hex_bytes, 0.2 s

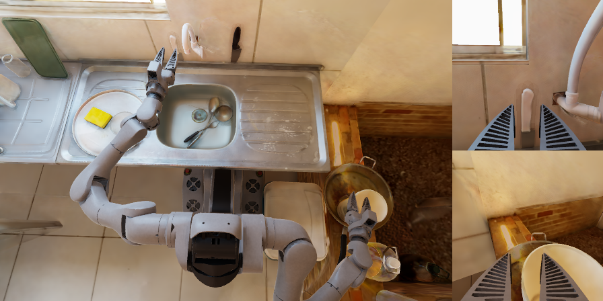R 631 1159 180, 40 47 79, 89 -1 -45, 53. L -239 847 750, 14 9 99, 99 0 -14, 44. Camera 1402, 0 94 34, 100 0 0

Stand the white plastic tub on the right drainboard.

7208098B480C88C8008AD800800800800800800A16
